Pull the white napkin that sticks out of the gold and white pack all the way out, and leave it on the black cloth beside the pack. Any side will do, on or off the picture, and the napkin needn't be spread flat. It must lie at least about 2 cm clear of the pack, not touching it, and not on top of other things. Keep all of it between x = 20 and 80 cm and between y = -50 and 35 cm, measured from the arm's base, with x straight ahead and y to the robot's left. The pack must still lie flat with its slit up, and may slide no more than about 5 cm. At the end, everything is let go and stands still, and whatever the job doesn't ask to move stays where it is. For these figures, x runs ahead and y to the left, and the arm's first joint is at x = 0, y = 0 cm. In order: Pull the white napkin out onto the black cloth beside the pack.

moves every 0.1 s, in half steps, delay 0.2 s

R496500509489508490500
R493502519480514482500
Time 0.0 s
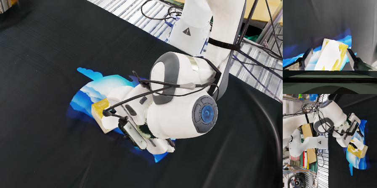C552 R511671350455582536432443545081e562543416

R488500534471522473500
R483494552466524469500
R483486560466522469500
R487484560467520471500
R495484553473516477500
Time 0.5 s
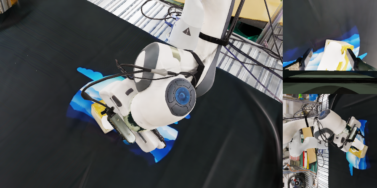C552 R508675352469591528431458559081e559542420

R504490544474514479500
R509494533478512481500
R511498525479510484500
R508498521481510484500
R508498515478512481500
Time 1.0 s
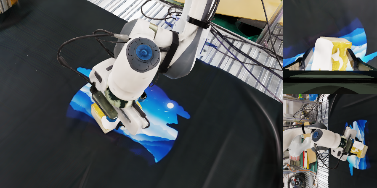C552 R505676360486598515434480573081e556538428

R510500511474514479500
R509498509476514480500
R509492509484508488500
R510488507490504493500
R512484503493502497500
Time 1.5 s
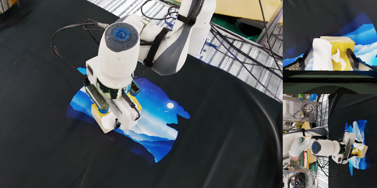C552 R505679362499600503440497580081e554538430

R513484501494500499500
R510484502
R509484504
R508484506
R506486507
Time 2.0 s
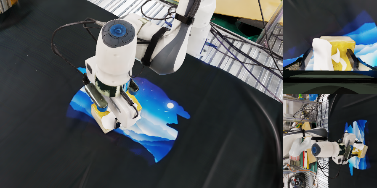C552 R505679361500600501440499580081e554537431

R503492503
hold
hold
R499504497
R499504497
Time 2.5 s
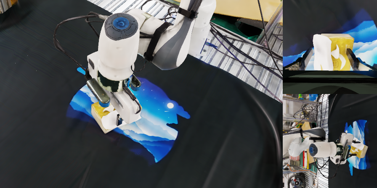C552 R506676363499600500440500580081e555536433

R499504497
R499504497
R497504497
R497504497
R497504497
R497504497
R497504497
R497504497
R497504497
R497504497
R497504497
R497502497
R497502497
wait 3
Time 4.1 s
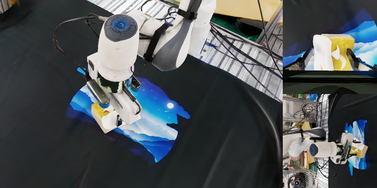C552 R506677362500600500440500580081e555536433

hold
hold
R501498503501500498460
R501498503501500498460
R501498503500500500460
R501498503500500500460
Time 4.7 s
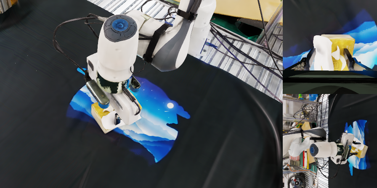C552 R506677362500600500440500580057e555536433

R501498503500500500466
R501498503500500500485
R501498503500500500495
R501498503500500500495
R501498503500500500495
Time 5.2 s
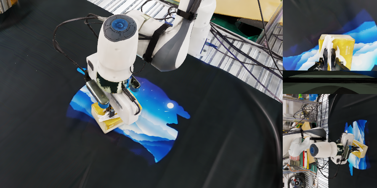C552 R506677362500600500440500580005e555536433

R502480501
R502462501
R503434499
R504408500
R509392500
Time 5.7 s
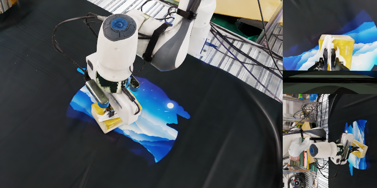C552 R505676362500600500440500580005e555536434

R512384499
R517390497
R519398493
R518430495
R513460500
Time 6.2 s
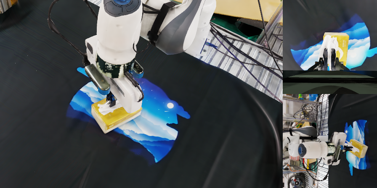C552 R506659360500600499440500580005e562532441

R510484502
R507494503
R507496503
R507496503
R505496503
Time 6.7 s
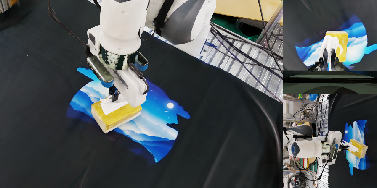C552 R507652360500600499440500580005e565530444

R504496500
R504494500
R504494500
R503494499
R502496501
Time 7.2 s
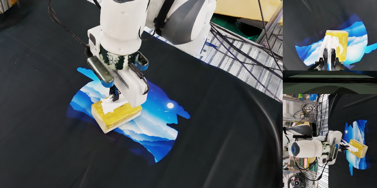C552 R507652360500600500440500580005e565530444

hold
hold
hold
hold
hold
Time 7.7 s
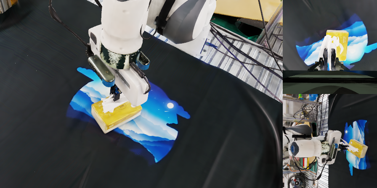C552 R508652360500600500440500580005e565530445

hold
hold
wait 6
R515502476
R533504453
R547516432
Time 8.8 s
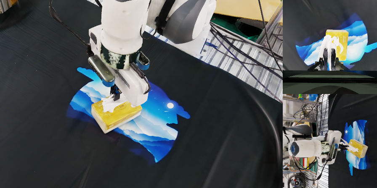C552 R508652360500600500440500580005e566530444

R552526416
R541534416
R532552416
R524566416
R519570421
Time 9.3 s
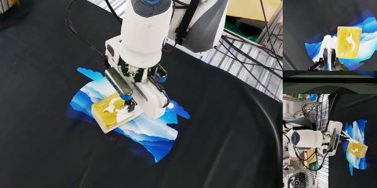C552 R519653351500600499441501580005e566531441

R516580423
R515588425
R512586431
R512588437
R508586444
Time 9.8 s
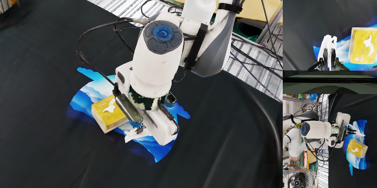C552 R526665340501600500441501581005e562536430

R503578451
R501570456
R495552463
R494544466
R492540470
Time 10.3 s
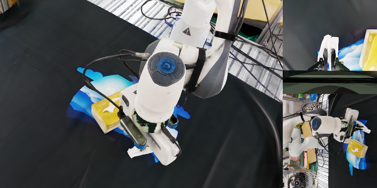C552 R529676335501600500441501581005e559541422

R491540472
R492540474
R492540474
R491540476
R491540476
